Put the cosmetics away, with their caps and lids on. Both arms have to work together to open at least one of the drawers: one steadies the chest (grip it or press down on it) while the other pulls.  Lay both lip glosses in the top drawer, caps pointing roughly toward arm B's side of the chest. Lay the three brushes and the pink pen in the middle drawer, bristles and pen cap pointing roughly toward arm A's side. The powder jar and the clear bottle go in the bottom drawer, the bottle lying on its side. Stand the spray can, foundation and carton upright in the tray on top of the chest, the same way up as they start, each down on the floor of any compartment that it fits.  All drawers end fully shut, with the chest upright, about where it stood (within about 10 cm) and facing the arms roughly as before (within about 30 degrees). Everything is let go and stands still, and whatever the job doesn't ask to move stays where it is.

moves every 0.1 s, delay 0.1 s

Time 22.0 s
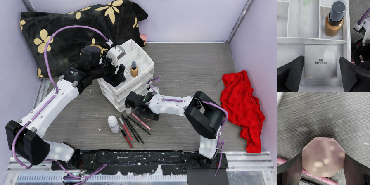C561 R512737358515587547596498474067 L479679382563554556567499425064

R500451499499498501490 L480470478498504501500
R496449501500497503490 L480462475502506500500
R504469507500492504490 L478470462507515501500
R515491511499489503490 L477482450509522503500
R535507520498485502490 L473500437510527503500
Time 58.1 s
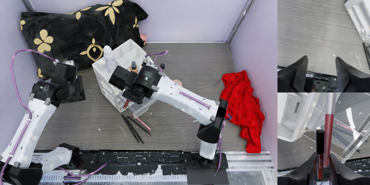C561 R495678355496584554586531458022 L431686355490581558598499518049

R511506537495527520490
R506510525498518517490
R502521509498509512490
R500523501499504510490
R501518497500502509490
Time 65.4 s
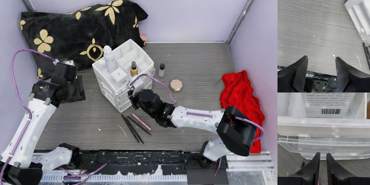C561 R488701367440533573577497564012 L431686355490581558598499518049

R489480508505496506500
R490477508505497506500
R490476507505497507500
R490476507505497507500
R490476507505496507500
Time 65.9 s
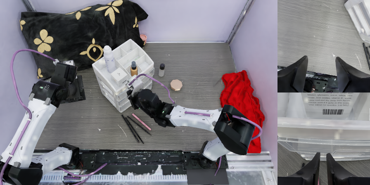C561 R487701368440534573576497564012 L431686355490581558598499518049

R491477507504497506500
R493481505503498505500
R496489502502499503500
R498494501
R498495501
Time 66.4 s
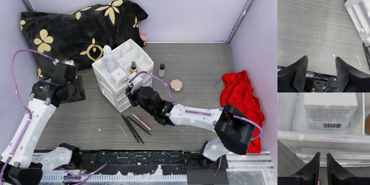C561 R485697369437529572575499566012 L431686355490581558598499518049

R498495501
R498495501
R499495501
R500496501
R500498501
hold
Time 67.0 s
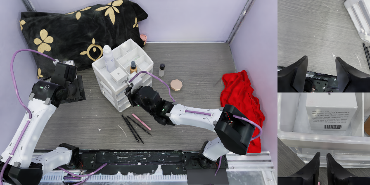C561 R484696369436528572574499567012 L431686355490581558598499518049

hold
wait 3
R513503488499501499500
R525506476498502497500
R534513466495503495500
R541528460491503491500
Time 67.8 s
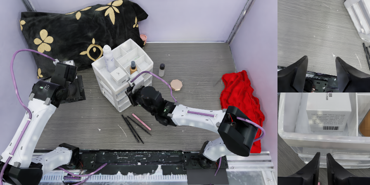C561 R487692368436524573575500566012 L431686355490581558598499518049

R533549459483504485524
R527568462475506479524
R523582456469508473518
R523587449465509469500
R520581441464507468500
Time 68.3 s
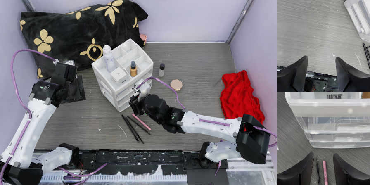C561 R492698356440539570577505564036 L431686355490581558598499518049

R522576437464506467500
R525566442467506467500
R528558448469506467500
R526551460475506471500
R524547469480505475500
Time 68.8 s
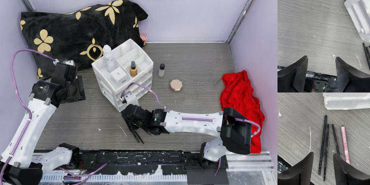C561 R489715340456573552580506559036 L431686355490581558598499518049

R524544477486503480500
R523540482490502484500
R523530484493501487500
R523523486494501489500
R522520486495500489500
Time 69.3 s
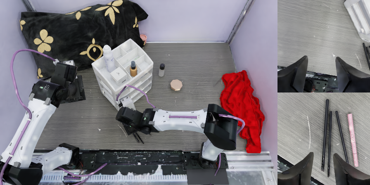C561 R489724337466582545583504556036 L431686355490581558598499518049

R523519486495500489500
R523519487495500489500
R523519487495500489500
R523519487496500489500
R522517488496500490500
R518513491497500491500
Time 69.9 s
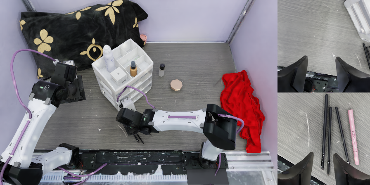C561 R490726336469585543583503555036 L431686355490581558598499518049

R512507496498500495500
R506502499
hold
hold
R498498502
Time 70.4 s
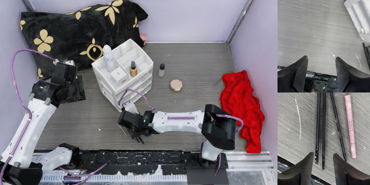C561 R495729333474588541583498555036 L431686355490581558598499518049

R498498502
R498498501
R498498502
R498498502
R498498501
R498498501
R498498501
R495506501501501501500
R492515501
R492520502
R493525502501502500500
R495522503
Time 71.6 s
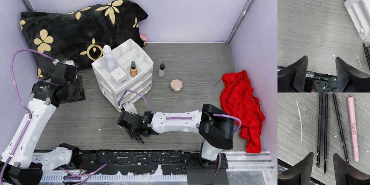C561 R493732334474587541583499555036 L431686355490581558598499518049

R494518504501503500500
R494513505
R495512504
R497509504
R498506503
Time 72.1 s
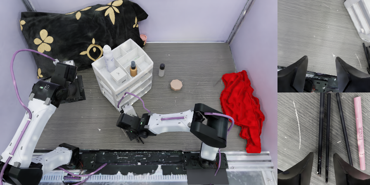C561 R492737334474587541584499555036 L431686355490581558598499518049

R499506503
R500506503
R501506503
R501506502
R501505502501502499464
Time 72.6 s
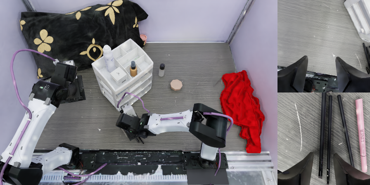C561 R492738334474587541584500555036 L431686355490581558598499518049

R501503503501501499464
R501501502501501500476
R501501501501500500490
R501501501501500500490
R501501501500500499489
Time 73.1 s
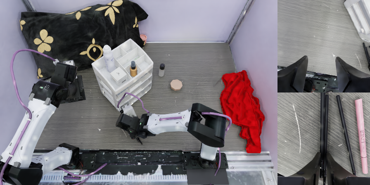C561 R491738335474587542584499554011 L431686355490581558598499518049

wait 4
R505483495
R508466490501500499490
R518462483500502499490
R523459478499503500490
R525461487495512503490
R531470498490521503490
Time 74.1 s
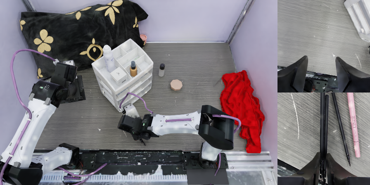C561 R496731331476587542585498552011 L431686355490581558598499518049

R542478519488535501490 L506507492496492502500
R548480534487545501490 L512513484493484505500
R556482545490552499490 L533517477492485507500
R560482547493553497490 L548517473494487509500
R563484545497553496490 L560519470496490510500
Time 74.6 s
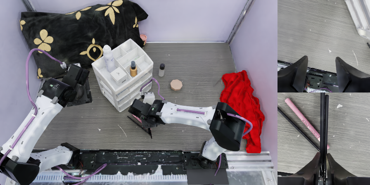C561 R513726343497591541600500507011 L439689351485584552597503522050

R566485545500553495490 L564521468498490510500
R568490543503552495490 L565524467500488507500
R568491543506552495490 L565527468501486505500
R563495545509549497490 L567533473501481500500
R557497547511547499490 L570537476501479495500
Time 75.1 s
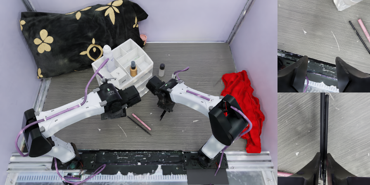C561 R538725361527590534582496443011 L471700339478586545597513522050

R546501542511538500490 L566542482500475492500
R536503537510531500490 L564544484498473490500
R523511521507519500490 L555541496496470487500
R513517510504511500490 L547537506495468485500
R507517503502505500490 L533530516495471485500
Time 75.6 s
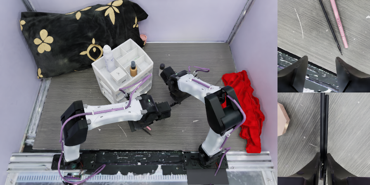C561 R554730373542587525552499414011 L497717334475589537588506546050

R505518498 L524525523496474486500
R505513498 L508523518497481492500
R504509499500502499490 L497523507497488498500
R504503499 L493517498497494501500
R504500500 L489514494497497504500
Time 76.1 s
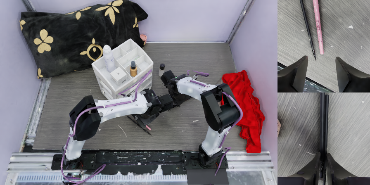C561 R555737373543587524550499413011 L506726341480594529574495567050

R504498499500501499514 L489511494497498504500
R504497499500501499512 L489509494497499505500
R505497498500501499511 L488509494497499505500
R505497497 L488509493497499505500
R504497497 L488508494497499505500
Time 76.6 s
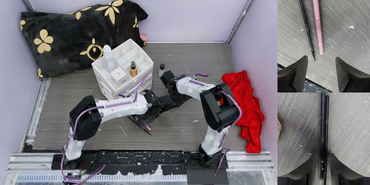C561 R555738373543587524550500413023 L506727341481594529574495567050

R503497498 L491505495498499504500
R501496499 L494502497499499503500
R501497498 L495500498
R500497498 L496500499
R500497498 L497500499
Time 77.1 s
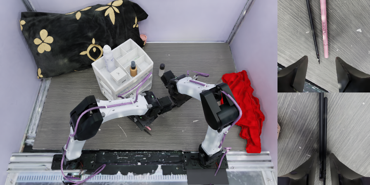C561 R555738373544587524549500413023 L504729340477594527573498568050

R500497498
R500498499
hold
hold
hold
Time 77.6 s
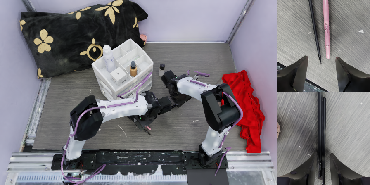C561 R555737373544586524549500413023 L503729339476594526573499569050

L498504504504500503500
L495510506507500506500
L493515509509500507500
L491518510509500507500
L495516508508500504500
L501514508507500501500
L504511508506501499500
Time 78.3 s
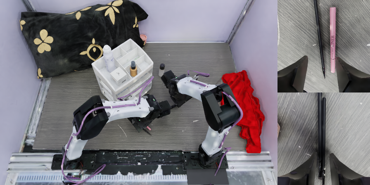C561 R555737373544586524549500413023 L498735340468590530572503570050

L505510508505501499500
L505509507504501498500
L506507508504501498500
L505505507504501499500
L505503507504501499500
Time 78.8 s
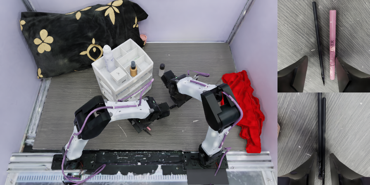C561 R555737373544586524549500413023 L498738341467589531571502570050

L504501507504501499500
L505500507504501498500
L504500506503501498500
L504500506503501499500
L504499505503501499460
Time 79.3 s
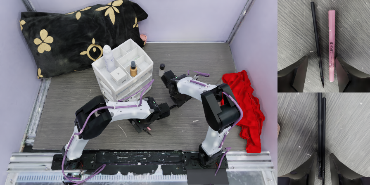C561 R555737373544586524549500413023 L498739341467589531571501570050

L503499505503501499460
L502499503502500499461
L501499501500500500486
L501499500500500500486
L501499500500500500486
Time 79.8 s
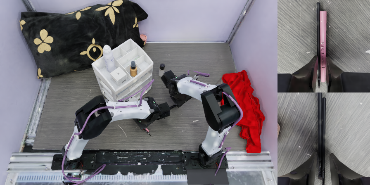C561 R555737373544586524549500413023 L499739343468589534572499570014

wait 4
R501481497499500500500 L499484490497500504490
R503461493498500499500 L497468480494499508490
R493449503503495503500 L504461476493500511490
R483443516509491507500 L507463472492502512490
R474460516512482508500 L500468473495508510490
R468479511511473508500 L490469476498513507490
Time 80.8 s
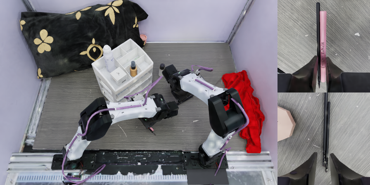C561 R554725375541586530551505414023 L505728340466588534573503568014

R459491505514463507519 L464464475499520505490
R452494503517456508519 L447454476501526503490
R445490505521452507514 L429448478502531502490
R439484510525449507500 L428448484503534500490
R436480511529448505500 L430460496503531498490
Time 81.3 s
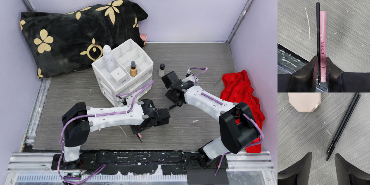C561 R545723373520582554581518444041 L489716331469586541587508549014

R435477510532447504500 L432471506502526497490
R434471508535448502500 L442482513501518495490
R432464507539448502500 L450488517501511493490
R432458504542450502500 L464496515501507495490
R433455500544451502500 L474503512500504498490
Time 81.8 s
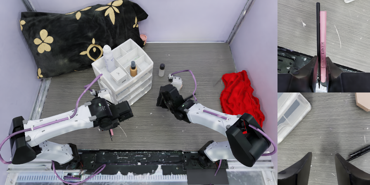C561 R528722372481562576597523505041 L462705332484586549595501530014

R437458497543454501500 L488506507499504499490
R440461494542457500500 L497506503499504499490
R447467495537464501500 L503504500499504498490
R453473495531470502500 L504502499499503497490
R458473506523479505500 L503502499499502497490
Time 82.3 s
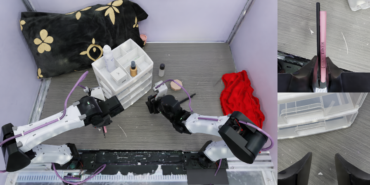C561 R512719369448537577584506554041 L457705335484585550596501528014

R460473516517486507500 L503502499499502497490
R464474520513491507500 L503502499499501497490
R466471523511493508500 L502502499
R473474517509494508500 L502501499
R480481511507494507500
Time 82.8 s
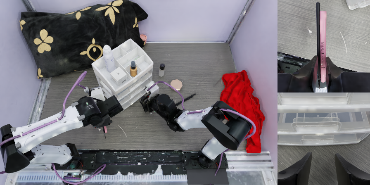C561 R504720374441531575578498562041 L458705335487586550596499526014

R483484506506494506500
R484481504506494506500
R485478505506495507500
R485476505507495508500
R485476505507495508500
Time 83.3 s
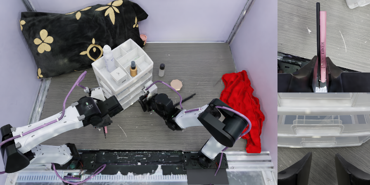C561 R503721374441532574578498563041 L458706335488586549596499526014

R485476505507495508500
R486478505506495507500
R490483504505497505500
R495490502503498503500
R499497501
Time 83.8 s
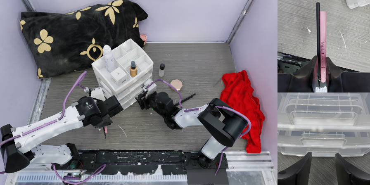C561 R499716376436524573575499566041 L458706335488586549596499526014

hold
R502503500
R502503500
R502503499
R502503499
R501503499
R501503499
R501503499
R501503499
R498503503
R495503506
R493503508
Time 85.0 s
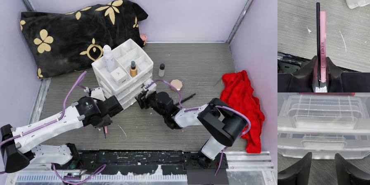C561 R498715376435523573574499567041 L458706335488586549596499526014

R492498510
R494495508
R496495505
R498496503
R498497503
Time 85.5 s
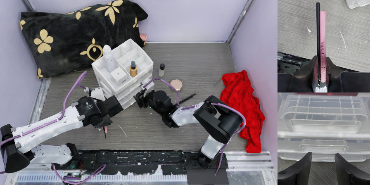C561 R497716378435524573575499567041 L458706335488586549596499526014

R498497503
R498497503
R496497505
R494499507
R494501508
R494502508
R496501506
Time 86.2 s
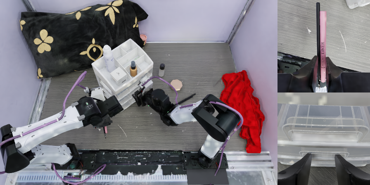C561 R495716380435523573575499566041 L458706335488586549596499527014

R497498504
R498496502500500500537
R499495502500500501537
R499495502501500501527
R499495501501500501511
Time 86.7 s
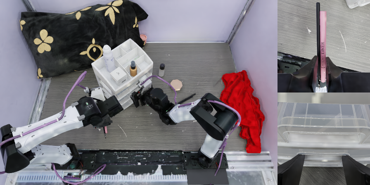C561 R494717381436525573575499566066 L458706335488586549596499527014

R499495501501500501511
R499495501501500501511
R499495501501500501511
R499495501501500501511
R499495501501500501511
R499495501501500501511
R499495501501500501511
R499495501501500501511
R499495501501500501511
R499495501501500501511
R499495501501500501511
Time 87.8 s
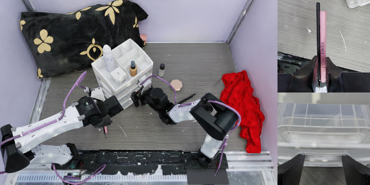C561 R494717381436526573575499566066 L458706335487586549596499527014

R499496501501500501511
R499496501501500501511
R499496501501500501511
R499496501501500501511
R507492490502500502511
R516489480503500503511
R525490470503501503511
R529491465504501504511
R529494466503501504511
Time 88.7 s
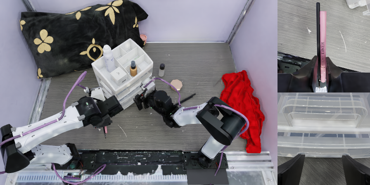C561 R500717375436527572575499567067 L458706335487586549596499527014

R528497466502502503511
R528498466502502503511
R528499466502502503511
R527500468502501503511
R526501469502501503511
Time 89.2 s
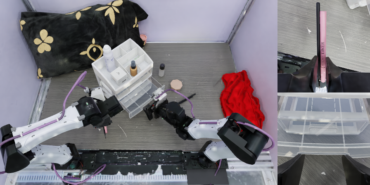C561 R511717363436526572575499567067 L458706335487586549596499527014

R519501477501501502511
R513503484500501501511
R506505492499501500511
R504509494499501500511
R503510495499501500511
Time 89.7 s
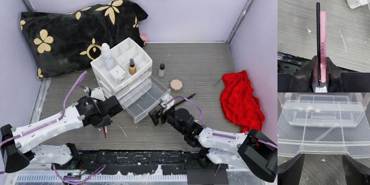C561 R517714357435523573574498567067 L458706335487586549596499527014

R503510495499501500511
R503510495499501500511
R503510495499501500511
R502509496499501500511
R501506498499501500511
R499501500499501501510
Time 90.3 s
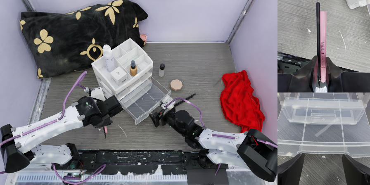C561 R518717355436524573575498566067 L458706335487586549596499527014

R499499500500501501510
R500499500499500501510
R500499500499500501510
R500499501499500501510
R500499501499500501510
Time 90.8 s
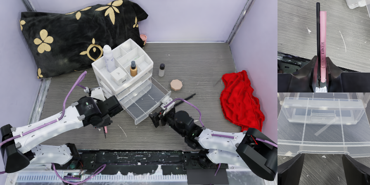C561 R517717355436524573575498566068 L458706335487586550596499527014

R500500500499500501496 L505496491498513506490
L509491483496526513490
R499499499500499501493 L522484477496539515490
R501504499499499498495 L529481474497547515490
R506517494494499490500 L536481484498545513490
